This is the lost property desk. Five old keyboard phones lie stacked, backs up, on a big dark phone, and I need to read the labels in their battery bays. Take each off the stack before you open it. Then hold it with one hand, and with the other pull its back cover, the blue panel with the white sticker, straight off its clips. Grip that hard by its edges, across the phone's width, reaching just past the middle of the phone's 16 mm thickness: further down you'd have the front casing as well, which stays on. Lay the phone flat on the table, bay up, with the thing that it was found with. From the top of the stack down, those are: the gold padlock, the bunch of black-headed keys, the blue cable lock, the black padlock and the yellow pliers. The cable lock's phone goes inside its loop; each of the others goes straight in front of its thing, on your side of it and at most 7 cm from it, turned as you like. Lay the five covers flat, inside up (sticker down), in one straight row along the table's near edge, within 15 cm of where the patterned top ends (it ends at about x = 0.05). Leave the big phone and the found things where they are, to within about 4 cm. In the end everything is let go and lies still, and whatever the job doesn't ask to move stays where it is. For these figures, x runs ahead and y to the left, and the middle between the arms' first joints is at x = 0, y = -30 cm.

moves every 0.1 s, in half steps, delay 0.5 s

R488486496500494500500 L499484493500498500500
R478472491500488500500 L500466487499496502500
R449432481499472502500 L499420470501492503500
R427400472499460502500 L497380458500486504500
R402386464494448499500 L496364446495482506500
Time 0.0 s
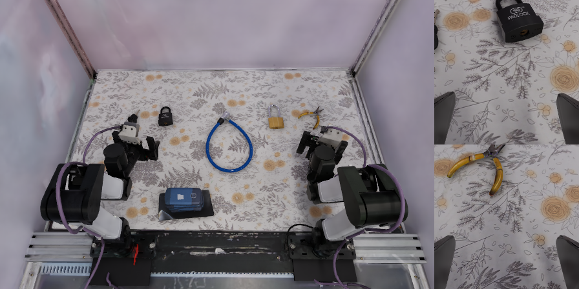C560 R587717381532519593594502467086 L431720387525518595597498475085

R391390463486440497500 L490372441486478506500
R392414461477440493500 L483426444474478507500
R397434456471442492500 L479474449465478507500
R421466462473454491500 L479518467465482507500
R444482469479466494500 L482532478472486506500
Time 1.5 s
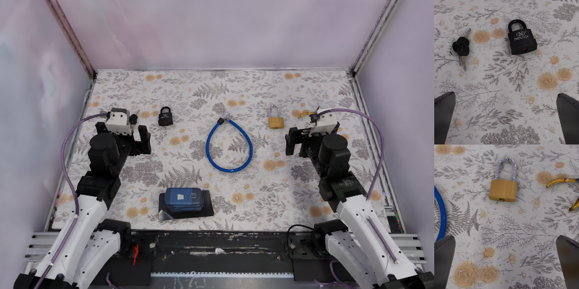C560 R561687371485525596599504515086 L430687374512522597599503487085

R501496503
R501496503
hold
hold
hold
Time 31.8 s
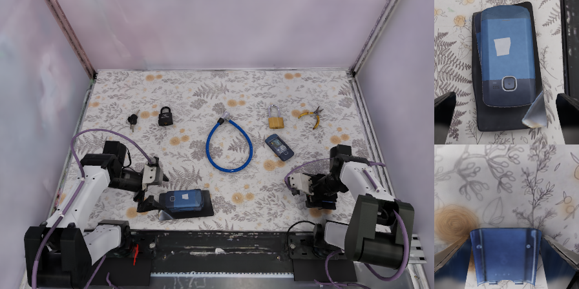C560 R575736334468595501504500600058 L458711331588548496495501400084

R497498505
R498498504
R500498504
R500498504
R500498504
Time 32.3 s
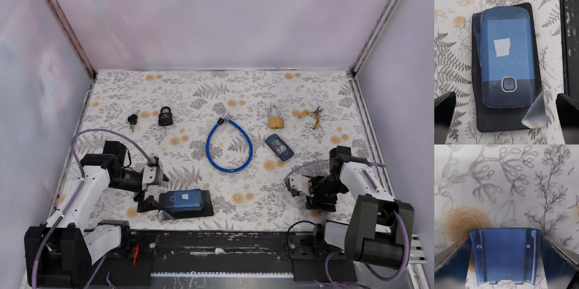C560 R575736332467594498504503600058 L458711331588548496495501400084

R498498504
R498498504
R498498504
R500490504502500501528 L502502501502498501500
R500482504502500501528 L506504501
R500458504502500501527 L512520499504494502500
R504436506 L517532502505492503500
R505424507 L513544505505490503500
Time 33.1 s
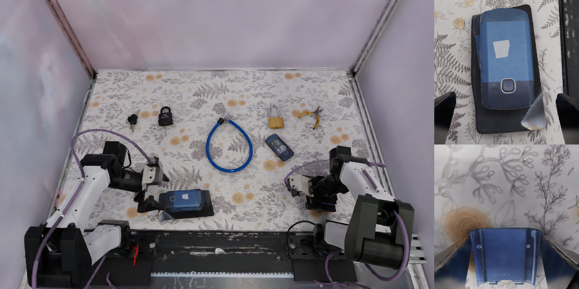C560 R575736332467594498504503600058 L458711331588547496495501400084

R504426500 L510544516507490504500
R503450490 L503538524506490505500
R504468488 L500532527506494505500
R504484488 L496520525508496506500
R505490496 L495514522508496506500
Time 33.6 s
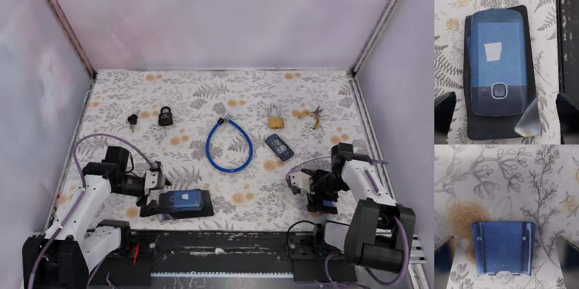C560 R574730333466594500504502600085 L460714328589546497496501400084

R506490501 L495510518505496507500
R508492506503500495500 L495510515505496507500
R508492506505500496500 L494510512503498508500
R507492508505500496500 L494512512503498508500
R507496504 L493510510503498508500
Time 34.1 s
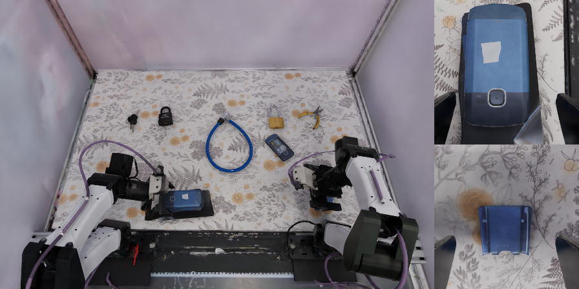C560 R574723332465594498504503600085 L461719329589545500499502400084

R505498503 L495506509504498506500
R506500501 L497502505
R504502500
R504502500
hold
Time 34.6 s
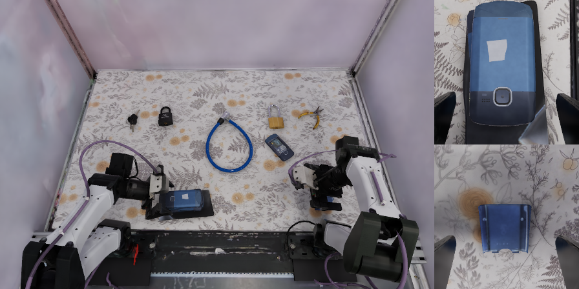C560 R574722332465594499504502600085 L461720330589546502500503400084

L501496498
hold
hold
hold
hold
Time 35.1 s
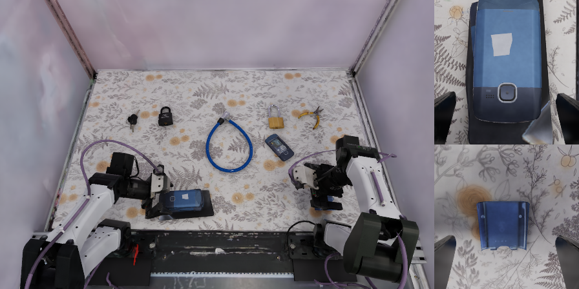C560 R574722332466594500504502600085 L460721331587549502501503400084

hold
L501500498498502499460
L501500498498502499460
L501500498498502499460
L501498498499500497460
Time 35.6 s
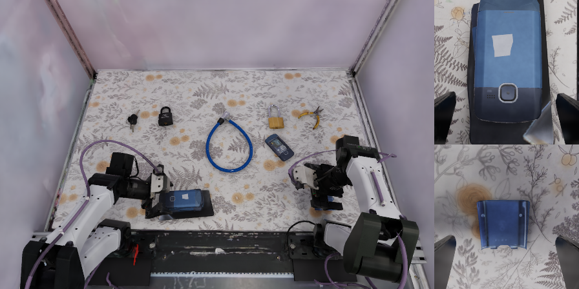C560 R574722332467594500504502600085 L460721331587548503501504400084

L501498498501500498460
L501498498501500498460
R488496505497510505500 L501490498
R478492511495520511500 L501482498
R450480528490544524500 L501458498
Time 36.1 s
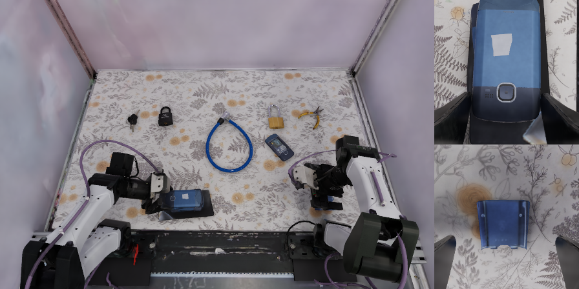C560 R574722332467594500504502600085 L460721331587548503501504400057

R423468546488566537500 L504436502
R398458560486582549500 L508418515512502495490
R387452564482594558500 L513416522517500493490
R382450565478598565500 L527432548537498489490
R377446570476600569500 L542442573556496483490
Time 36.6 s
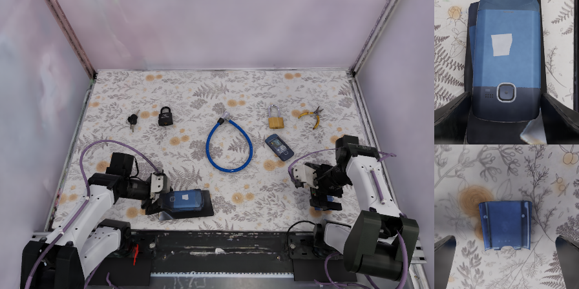C560 R574722332466594499509505599085 L460720330587549502501502400057

R376442572475596572500 L557450603580492484490
R374440575475594575500 L560456629593484484490
R376440572475590579500 L562450648604476490490
R377438570477586580500 L562432666615470491490
R378432577482582585500 L562416675624464498490
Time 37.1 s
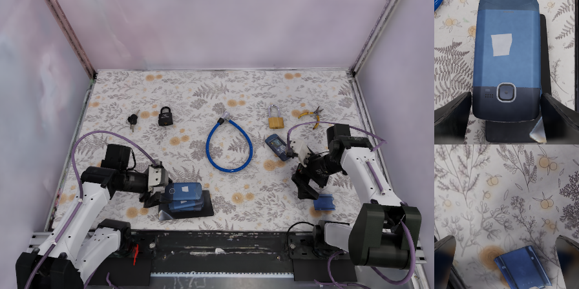C560 R560717341446583511551522583085 L462709333589546505500511401057

R379426584485580587500 L561408677630458501490
R381420588488578590500 L556396677638454507490
R387412595492578590500 L550380676643450510490
R392402602498576593500 L544364666642448512490
R397400605501576595500 L539350657637448513490
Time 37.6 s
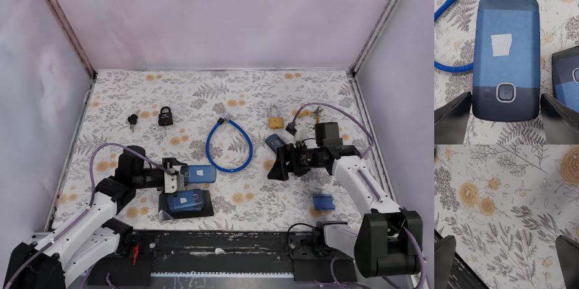C560 R541712351431564534572556541085 L474709348589538523500553415057

R405396604506572595500 L526336625616456501490
R412388599512568596500 L509334592592464491490
R430386599518558583500 L491352554565474482490
R444386597524548573500 L488380532546480481490
R458386595527536557500 L492406521534486481490
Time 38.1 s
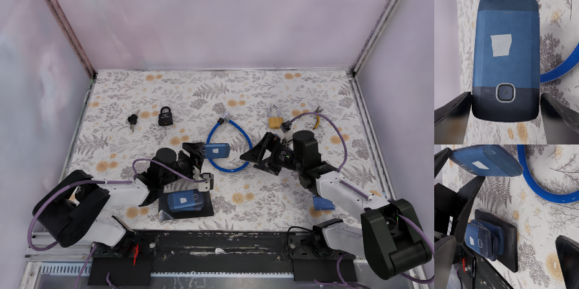C560 R520708360427540555549587502085 L486714371578535552490589455057

R462388588530524542500 L494418517528488480490
R470406568526516529500 L495420515526490480490
R473428553521510520500 L495424515523490480490
R479444537517506515500 L495428513521492481490
R485456526516504513500 L497440510518494482490
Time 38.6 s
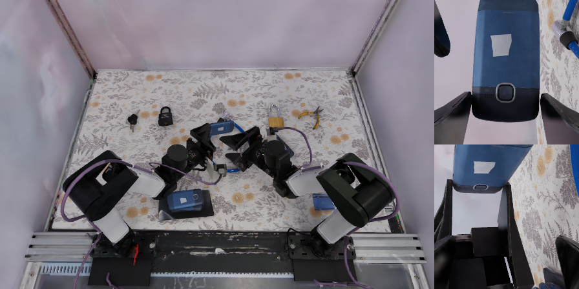C560 R503707373437520575514598486085 L490703383570519569486598488057

R490458515514504512500 L498454504514496487490
R493454510514504512500 L498466499510498489490
R495452509515504510500 L501478498505500494490
R494450508517502511500 L501488498
R494450508517502511500 L501494498
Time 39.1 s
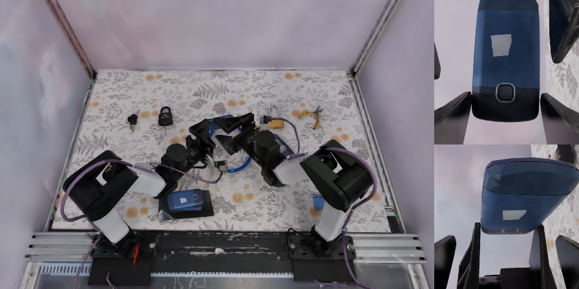C560 R497700384441509580503600491085 L489698384568512573490599494057

R494450508517502511500 L501496498
R495456506515502510500
R498470504511502505500
R500486500505502503500
R500496500
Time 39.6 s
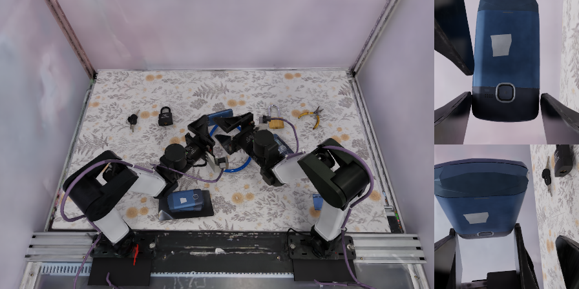C560 R497700385442508581502600491085 L489693385567505574494600499057

hold
L500504500
L500506500
L500506500
R499504502 L500506500
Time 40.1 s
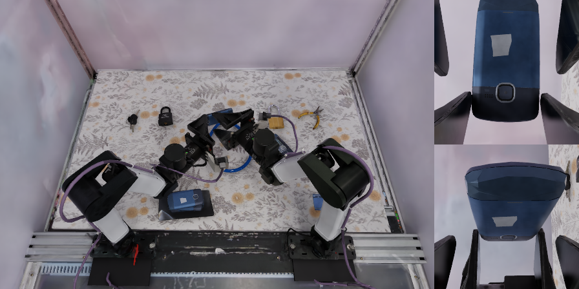C560 R496694386442500582497600497085 L489692385567504574495600499057

R497504505 L500506500
R495504511499500502500 L500506500
R489506517500500504500 L500504500
R490510515 L500504500
R493508514 L500504500
R496500507
R499494506501498507500
R501496503
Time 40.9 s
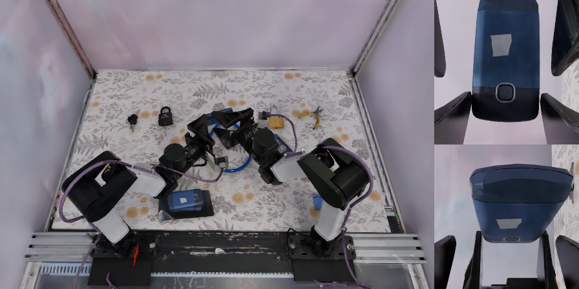C560 R496694387443499582497600499085 L489692385567504574495600499057

hold
hold
hold
R500500500496500503460
R498502499497500501460
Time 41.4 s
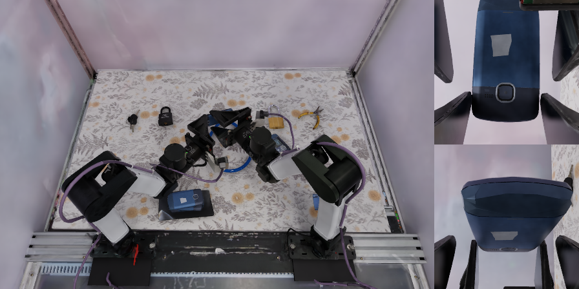C560 R494695389443499582496600499085 L489693385567505574495600499057

R498502499497500501460
R502498501500500500460 L500504500
R502496501500500500460
R500496500500500500460 L500504500
R499498497 L499504502
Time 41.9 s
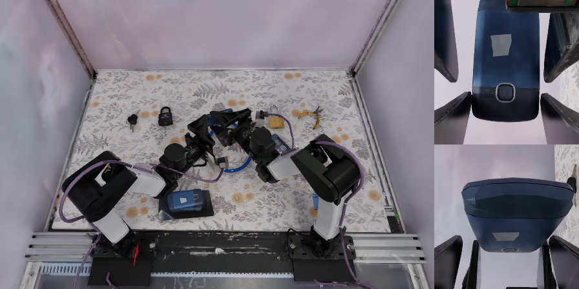C560 R494695389443498582495600499066 L489692385567504574495600499057

R502498496 L498504504
R505498494 L494504508
R510498489 L491504513
R513498484 L488504519
R514498480502500501490 L485504521497500501490
R515498479505498503490 L485502521490498497490
R514494478510498503490 L482500522485496495490
R510492480513498505490 L479498523481492493490
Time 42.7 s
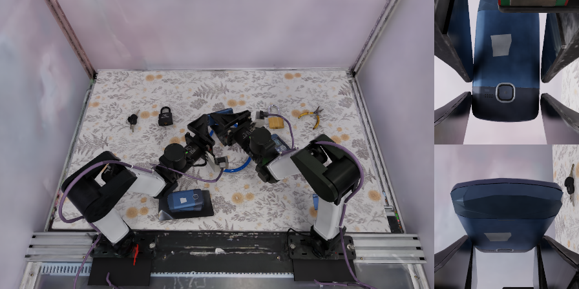C560 R494695389443499582495600498058 L489692385567504574495600499057

R505492480515498505490 L476500521477488493490
R505498485514498503490 L476504521479486494490
R506506488511498501490 L475512519479488496490
R505512489505500498490 L482512513487490498490
R505516489 L483508512491492500490
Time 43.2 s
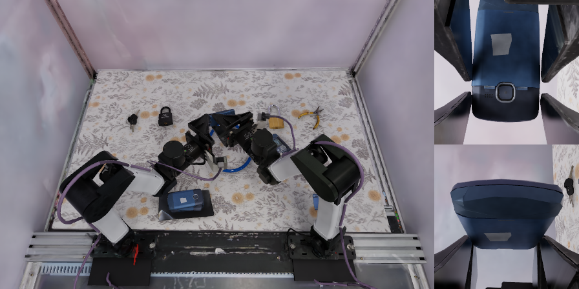C560 R496695388444497583493600499058 L490692385571506570496600495057

R506520492501500494490 L485504512496492500490
R506522492501500494490 L485498512498492499490
R505522494499500493490 L486492511501492498490
R504516497 L489492508
R503508499 L495492504
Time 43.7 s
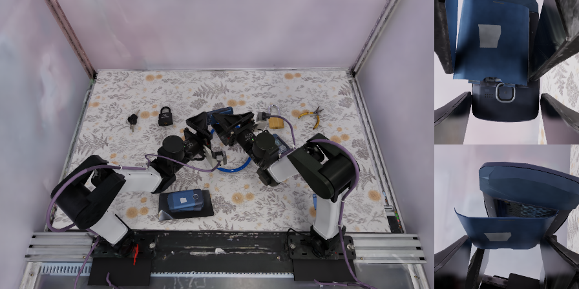C560 R496692388443489581489599506058 L489693386570511571500599485057

L499494502
L502496501
L503496499
hold
hold
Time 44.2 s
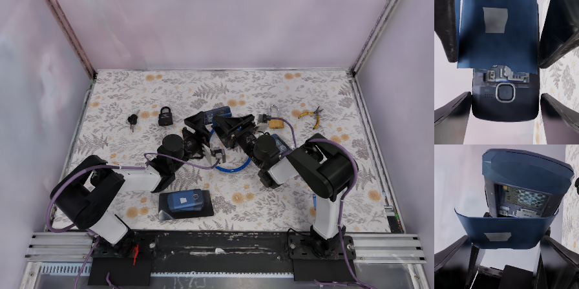C560 R496695386443490581491599506058 L487693388567513573500599483057

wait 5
R503500495501500498490 L495500502
R505500491502498496490 L488502505498502499490
R509500473514490482490 L446516509481500488490
R514494460525480468490 L408532509464498477490
R512486446544468453490 L367554497444494465490
R510474445559458445490 L353584477424496459490
R499474444568452441490 L357610459411498455490
R492488440573448436490 L365622447402500450490
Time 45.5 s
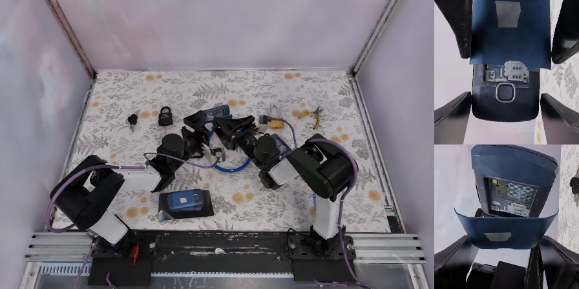C560 R497696385442492581493600505058 L485693389566512574501599483057

R489500438576446438490 L373628436399498447490
R490502441582444441490 L379634429395498442490
R492498444587444448490 L383634425396494440490
R493490447593444453490 L390622426398492437490
R491478451598442462490 L396612431406482434490
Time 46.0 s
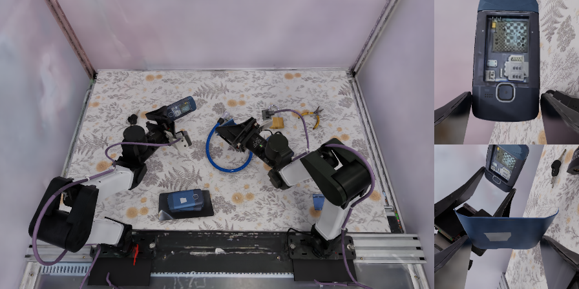C560 R499695378426491567517593531058 L454693393559514579528589464057

R493476452601442468490 L399618429407474431490
R495476457597444477490 L429626428421472435490
R498480459591448484490 L457626434433474441490
R499482470568460490490 L501610445454486454490
R500480482549472496490 L525592459469496464490
